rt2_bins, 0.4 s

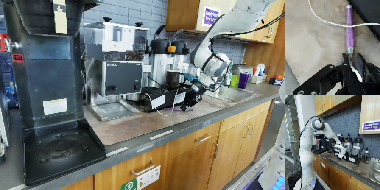R 495 -102 22, 31 40 -86, 81 -59 2, 20. Camera -32 623 345, 75 -60 -29, -61 -79 6

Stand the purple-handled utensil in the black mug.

0 128 128 128 128 129 128 178
